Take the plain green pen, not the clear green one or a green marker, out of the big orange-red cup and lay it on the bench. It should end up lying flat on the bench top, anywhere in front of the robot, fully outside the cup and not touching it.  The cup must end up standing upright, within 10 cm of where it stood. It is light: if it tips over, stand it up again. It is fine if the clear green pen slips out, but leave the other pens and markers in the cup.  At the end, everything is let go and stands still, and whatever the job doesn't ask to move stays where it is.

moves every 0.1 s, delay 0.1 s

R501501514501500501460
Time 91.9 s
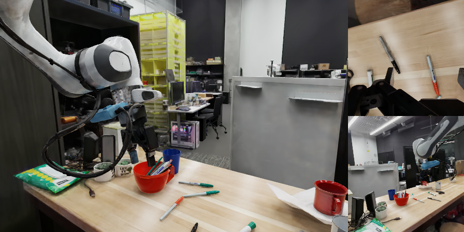C512 R480567391519597484437524574087e409458307

R502503528502500502460
R503504542502499503460
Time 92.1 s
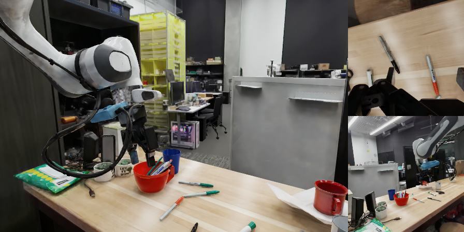C512 R480567392520597485437524574080e410458307

R504504552503500505469
R505505557503501506479
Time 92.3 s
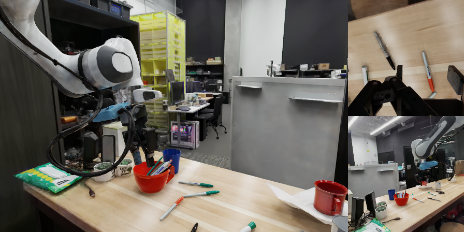C512 R480568397519597487436523573059e412458310

R505504546502501505489
R505505546502501505500
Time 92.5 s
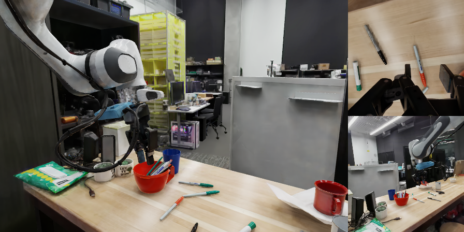C512 R480568404517598488435520573044e416457315

R505504548502501504500
R504503554503501505500
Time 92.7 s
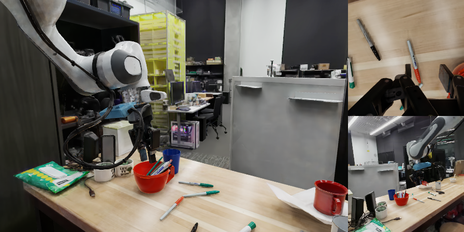C512 R481569409515598489434519573043e419457319

R503502544502502504500
R504503546502502504500
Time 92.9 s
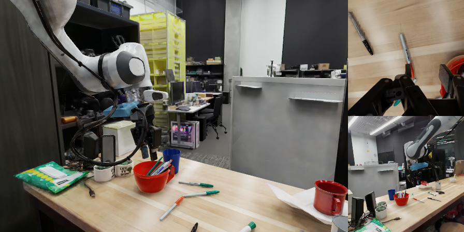C512 R481570416514599490433517573043e423457323

R504504548502502505500
R504504553503501505500
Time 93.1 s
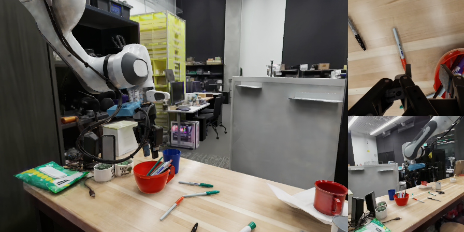C512 R481570421512599491433515573043e426458328

R503503543502501504500
R504504545502501505500
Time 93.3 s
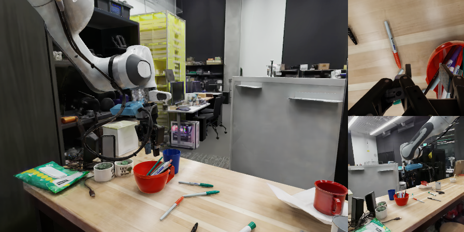C512 R482571427511599493433513573043e429459332

R504504547502502505500
R504504552503501505500
